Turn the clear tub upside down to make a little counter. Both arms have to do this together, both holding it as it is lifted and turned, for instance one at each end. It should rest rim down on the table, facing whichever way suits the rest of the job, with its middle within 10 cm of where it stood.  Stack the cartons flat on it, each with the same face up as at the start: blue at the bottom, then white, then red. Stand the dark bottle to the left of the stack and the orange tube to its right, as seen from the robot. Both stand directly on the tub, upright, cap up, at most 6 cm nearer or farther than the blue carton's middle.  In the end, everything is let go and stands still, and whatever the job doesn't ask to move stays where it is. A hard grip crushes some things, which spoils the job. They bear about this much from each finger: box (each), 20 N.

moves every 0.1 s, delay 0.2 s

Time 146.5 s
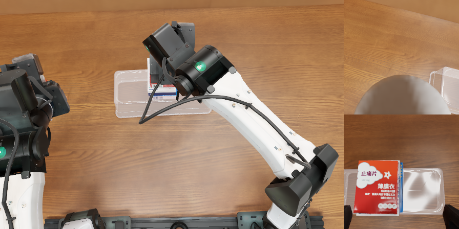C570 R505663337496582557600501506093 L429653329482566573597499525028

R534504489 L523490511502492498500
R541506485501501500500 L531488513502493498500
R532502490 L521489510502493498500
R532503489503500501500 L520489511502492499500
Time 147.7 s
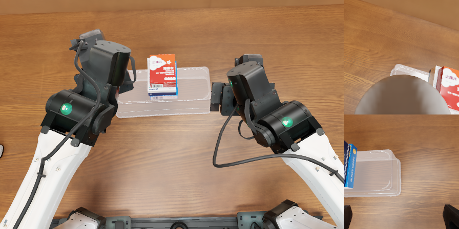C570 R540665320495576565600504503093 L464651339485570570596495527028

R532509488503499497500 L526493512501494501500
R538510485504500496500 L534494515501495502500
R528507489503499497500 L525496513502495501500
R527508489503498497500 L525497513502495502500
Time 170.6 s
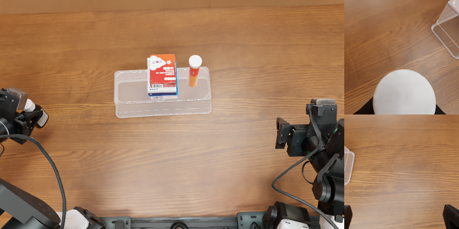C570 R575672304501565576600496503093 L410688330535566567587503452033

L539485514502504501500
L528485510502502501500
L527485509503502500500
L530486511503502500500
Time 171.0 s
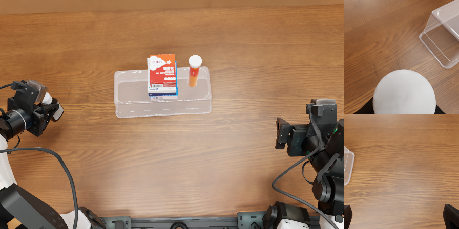C570 R575672304501565576600496503093 L423687335539566565584504446033

L538486514503504500500
L527486510503502500500
L526486509503501499500
L529486511504501500500
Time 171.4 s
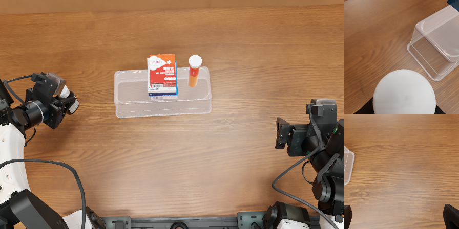C570 R575672304501565576600496503093 L432686339542565563581504441033

L538484514504503499500
L527485509503501499500
L526486509503500499500
L528486512504500499500
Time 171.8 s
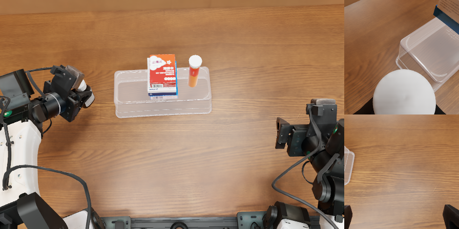C570 R575672304501565576600496503093 L444685344546564562578505437033

L536485514504502498500
L526486510503501498500
L525488511502500498500
L528488514502500498500
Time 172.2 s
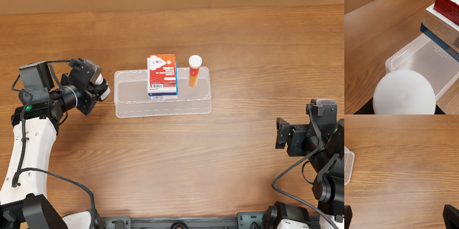C570 R575672304501565576600496503093 L455684348549562561575505434033

L535488517502501498500
L524489515
L518485516503499499500
L516482518505499499500
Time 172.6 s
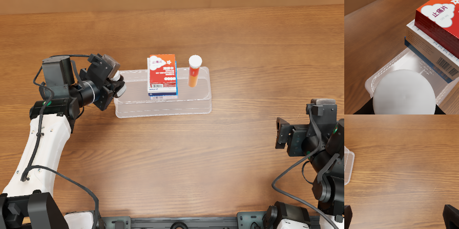C570 R575672304501565576600496503093 L467685350553562559573503431033

L512480517506499499500
L505487514506498499500
L500492512506498500500
L499496508504499500500
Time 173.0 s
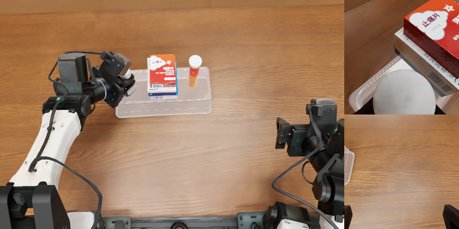C570 R575672304501565576600496503093 L472685353554561558572503431033

L500503503
L500505502
L499505501
L499502501
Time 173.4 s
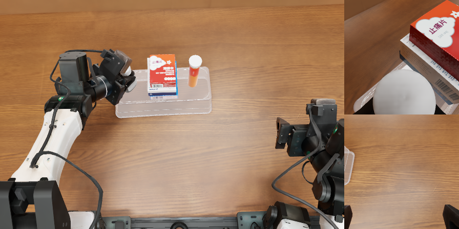C570 R575672304501565576600496503093 L472686355553559560573504431033

L499501502
L499501502
L499503502
L499505501
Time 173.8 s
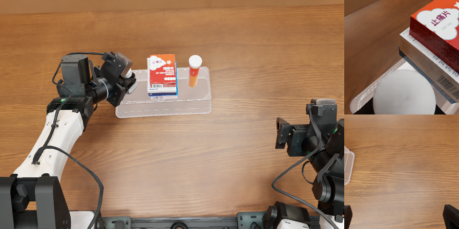C570 R575672304501565576600496503093 L473689355553559560573504431033

L499505500
L499505499
L498504499
L498504499
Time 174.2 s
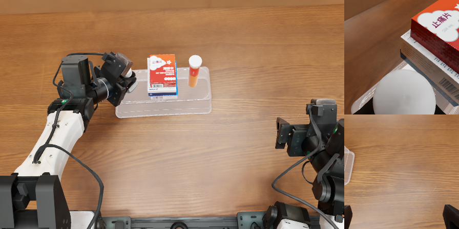C570 R575672304501565576600496503093 L473688355554558562573506431033

L499504499
L499504499
L499504499
L499504499
L499504499
L499504499
L499504499
L499504499499499500528
L499503499499499500528
L499499501500499500515
L500488504503500500500
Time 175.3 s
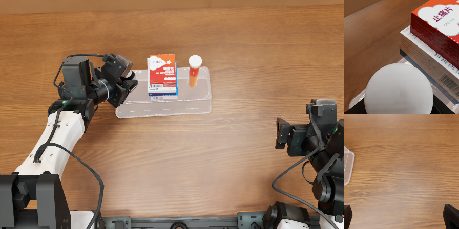C570 R575672304501565576600496503093 L472691354553560560573504432052

L501487504504501500500
L501487504504501500500
L501488503503501500500
L501488503503501500500
L496480499504501500500
L492475493504501500500
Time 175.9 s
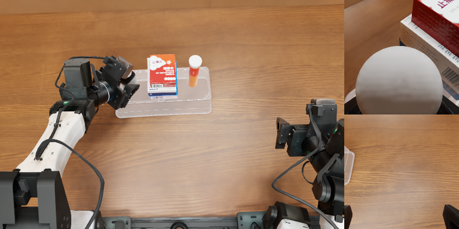C570 R575672304501565576600496503093 L472693354552561560573503432060

L488470488504501500500
L485470487504501499500
L484470487504501500500
L484470486503502500500
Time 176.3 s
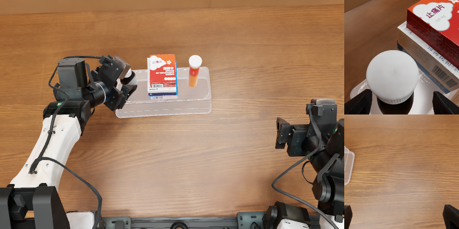C570 R575672304501565576600496503093 L470687351552561560573504432060

L483467484503502500500
L482465483504502500500
L484467485505503500500
L487471488506503500500
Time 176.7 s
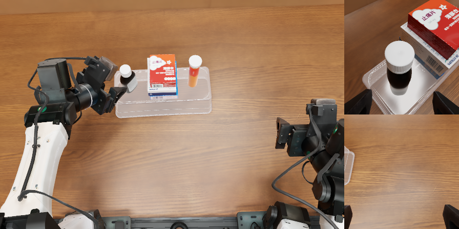C570 R575672304501565576600496503093 L463677344552562559574502433060

L493482493505503499500
L497490497503503499500
L500495499502502499500
L499496500
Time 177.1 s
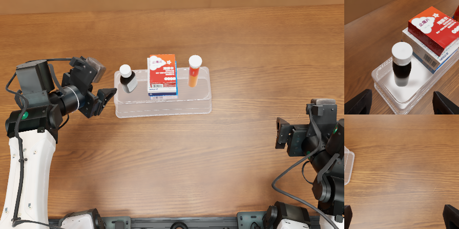C570 R575672304501565576600496503093 L460671341552560561574504432060

L499497500
L499497500
L499498501
L499498501
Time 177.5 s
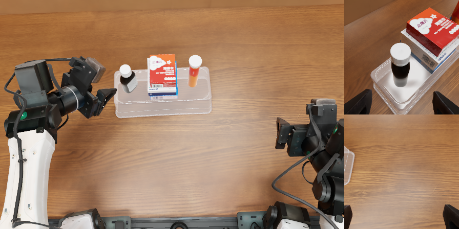C570 R575672304501565576600496503093 L460670341553559561573504432060

hold
hold
hold
hold
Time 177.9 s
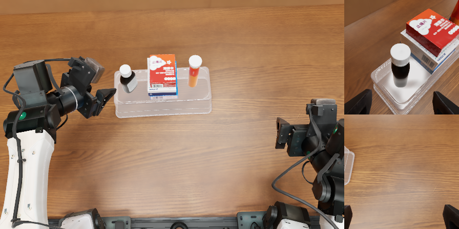C570 R575672304501565576600496503093 L460670341554558561573504432060

hold
hold
hold
hold
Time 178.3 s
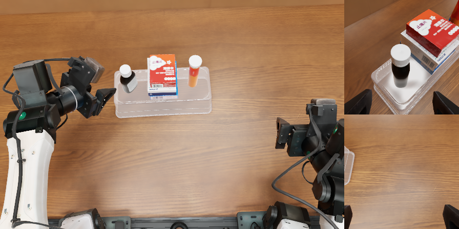C570 R575672304501565576600496503093 L460670341554558561573505432060

hold
hold
hold
hold
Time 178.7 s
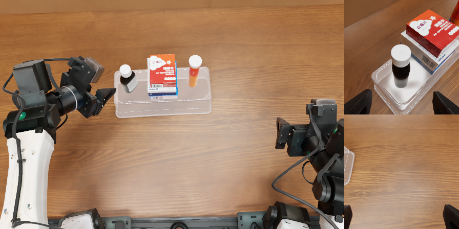C570 R575672304501565576600496503093 L460670341554558561573505432060

hold
hold
hold
hold
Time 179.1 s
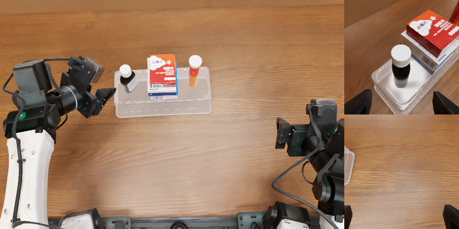C570 R575672304501565576600496503093 L460670341554558561573505432060

done
